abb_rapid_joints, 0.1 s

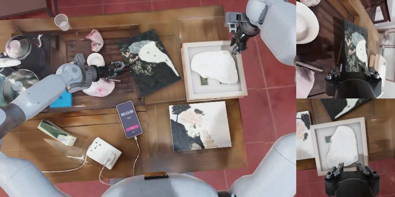R joints -115 -64 42 72 65 -8 -60, 552 -354 183, 0 0 -100, 99 -12 0, 38. L joints 159 45 -87 -78 -158 26 5, 557 74 41, 28 -74 -62, 22 -58 79, 53. Camera 166 15 1139, 22 -2 -98, -8 -100 0
T_ROB_R: MoveAbsJ [-115.1,-64.3,41.9,71.7,65.2,-7.7,-60.2], vmax, fine, tool0;
T_ROB_R: g_MoveTo 37.6;
T_ROB_L: MoveAbsJ [159.2,45.3,-87.4,-78.1,-158.1,26.0,5.2], vmax, fine, tool0;
T_ROB_L: g_MoveTo 52.6;

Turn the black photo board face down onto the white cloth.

T_ROB_R: g_MoveTo 38.0;
T_ROB_L: MoveAbsJ [160.1,46.7,-87.6,-76.8,-158.3,25.5,5.6], vmax, fine, tool0;
T_ROB_L: g_MoveTo 52.0;
